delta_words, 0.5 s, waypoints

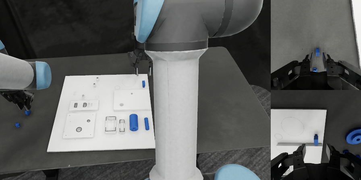R 37 649 705, 2 91 -42, 100 1 6, 46. L -428 671 535, 0 100 1, 98 0 -22, 23. Camera 726, 0 74 68, 100 0 0

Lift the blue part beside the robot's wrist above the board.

R down 45 tipaway 0 open 1 L open 1
